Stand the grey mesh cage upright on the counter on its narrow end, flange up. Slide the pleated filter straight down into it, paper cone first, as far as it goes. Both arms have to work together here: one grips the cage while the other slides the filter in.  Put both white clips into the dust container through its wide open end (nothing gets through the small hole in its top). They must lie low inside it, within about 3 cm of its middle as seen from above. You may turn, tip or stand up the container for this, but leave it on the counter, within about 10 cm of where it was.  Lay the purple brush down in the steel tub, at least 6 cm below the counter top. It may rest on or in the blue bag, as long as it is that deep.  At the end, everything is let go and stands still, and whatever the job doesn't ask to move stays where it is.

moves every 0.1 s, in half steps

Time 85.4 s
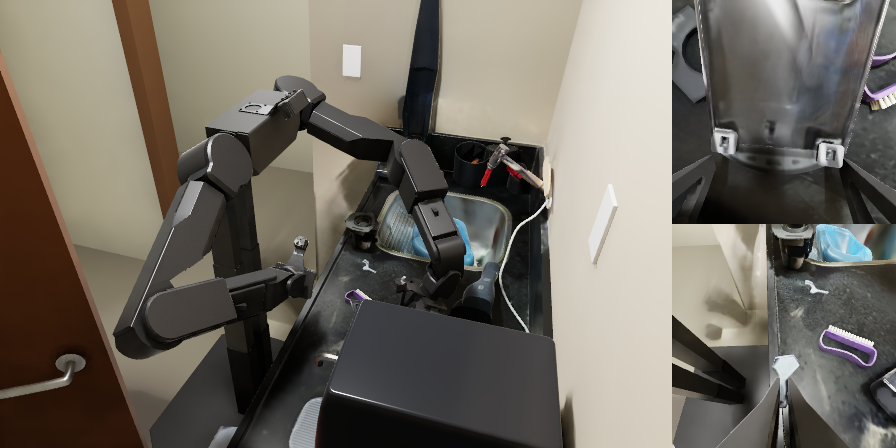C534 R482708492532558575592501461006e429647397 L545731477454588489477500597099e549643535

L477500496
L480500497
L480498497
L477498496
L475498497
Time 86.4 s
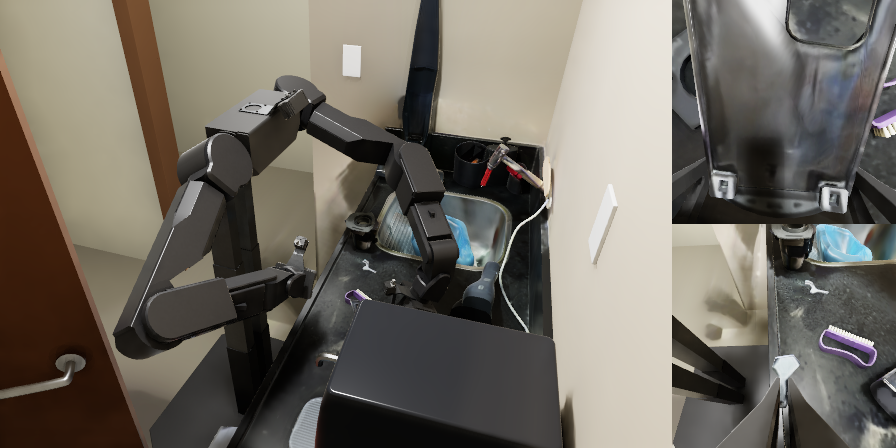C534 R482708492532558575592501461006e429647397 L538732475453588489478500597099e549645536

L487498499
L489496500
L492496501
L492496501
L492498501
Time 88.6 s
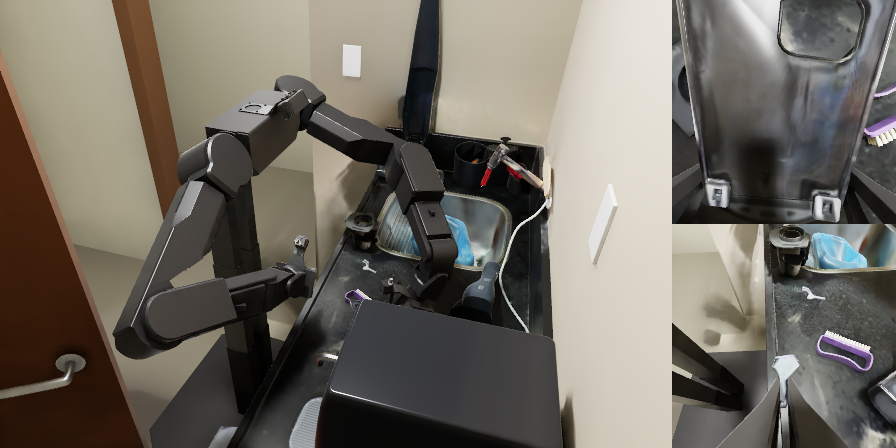C534 R484707492535554577591500458006e429648397 L536730476452587490476498597092e550646538

R542520471506516498495 L501456497
R548526464504516499495 L521456498495494498490
R566522464509522495495 L534450506497486497490
R572526460509524495495 L543446511496482500490
R570528458509522495495 L558460516497484499490e520458531
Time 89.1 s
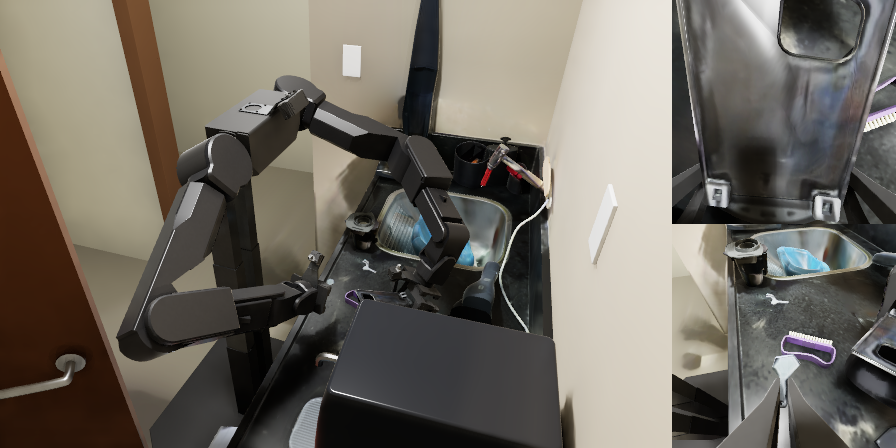C534 R496710485549545574583501444006e430650397 L541722478451586483466499594092e554644546

R575528456508524493495 L564474521497484499490e517456521
R573528457508524493495 L573484528502486493490
R570528458508524493495 L574490532501482497490
R573528455508524493495 L577494533500482496490
R570526458508524493495 L577490528500482496490
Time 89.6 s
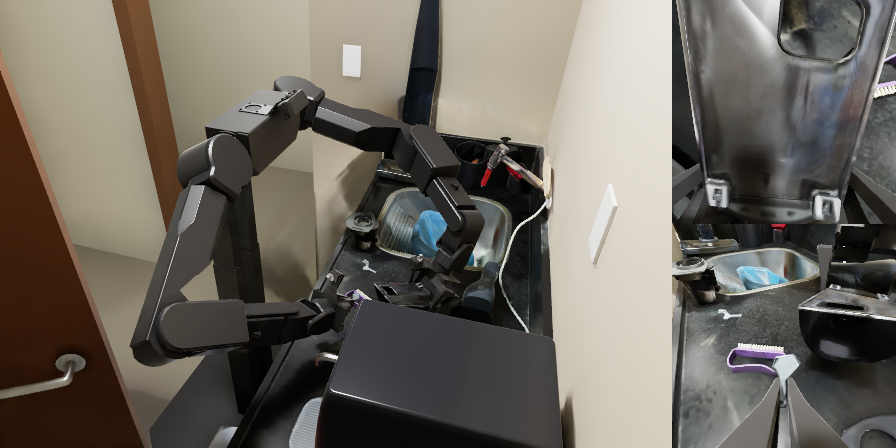C534 R512714476566534567571501430006e433656399 L554720485453585477455499589092e557639551

R570524460505524492495e510542515 L575488527500484496490
R562522466506520493495e508542516 L568488521500486496490
R558520467506520493495 L557488519500486496490
R550518468504518494495 L551488515500488494490
R531514480503510497495 L538488511500492496490e501474497
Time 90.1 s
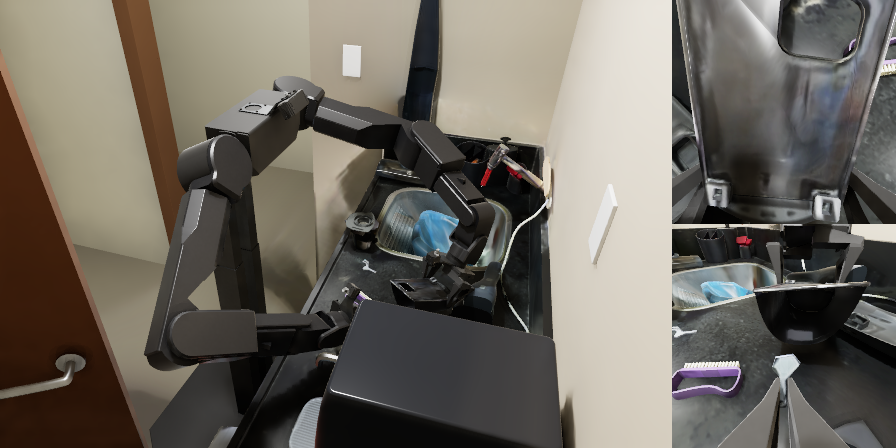C534 R523717470577526558560500420006e435663402 L563719488455585473448499585092e557637554

R528512489501510497495 L531490509500494496490e502474493
R531508492503510497495 L528492511503496492490
R530506499505508496495 L519494504
R526508496503508497495 L516494502
R523508493502508499495 L516494502
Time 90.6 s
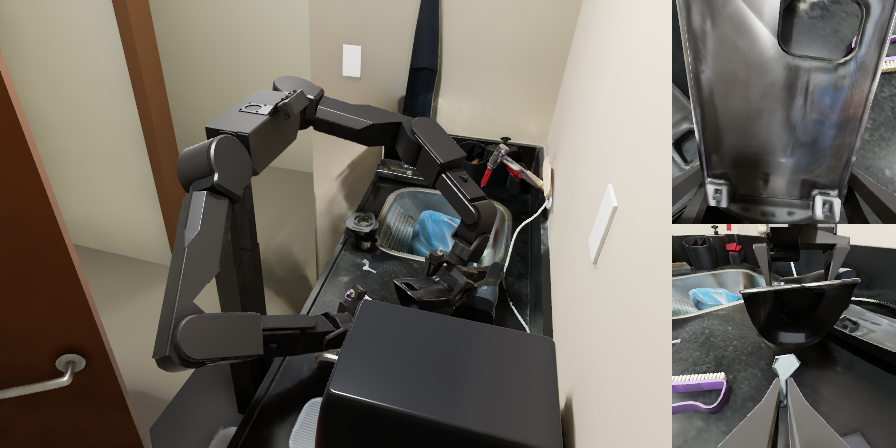C534 R528718470581523555556500417006e437667404 L565719489457586473446499584092e558635553

R523508493502508499495 L516494502
R526506494503508497495 L516494502
R522506496502508499495 L511494502
R516506496 L507496502e499486492
R510504494 L504498500e499488492
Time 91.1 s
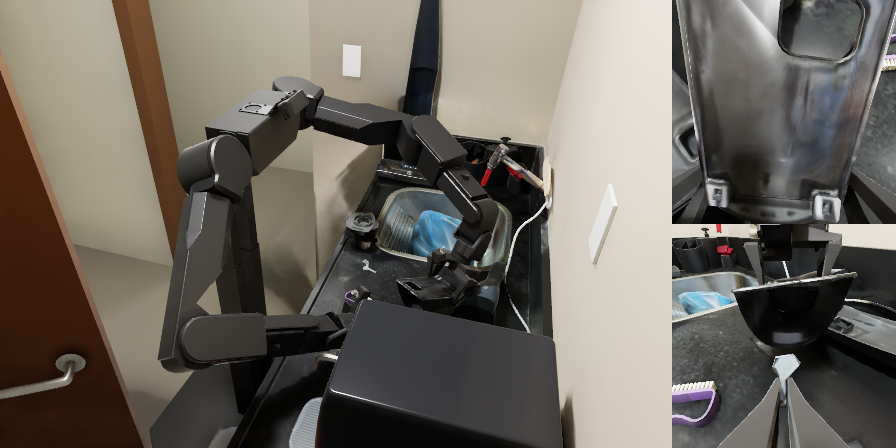C534 R531718470583522552553500415006e438669405 L567718489458587472445500584092e558633553

R509502496
R509502495 L494500496
R509502496 L493502498
R507504495 L493504498
R503504497 L493504498
